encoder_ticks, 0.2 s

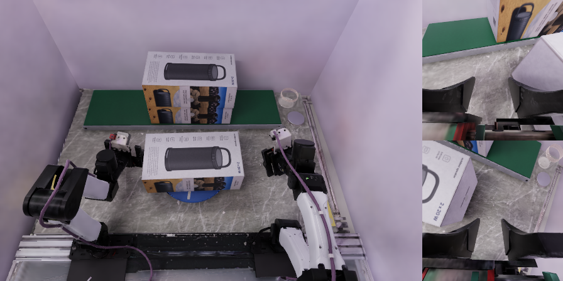R joints -5 45 38 -32 -16 -21, 251 -289 165, 77 22 -59, 36 -93 11, 57. L joints -8 91 15 60 6 1, 363 238 65, 94 -23 -26, -23 -97 1, 84. Camera -184 -18 956, 55 -6 -83, -4 -100 5
1994,2555,2483,1679,1861,1808,57,1960,3084,2223,2728,2114,2060,84

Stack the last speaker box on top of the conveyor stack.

2029,2632,2391,2012,1836,1885,69,1948,3144,2196,2948,2088,2046,85
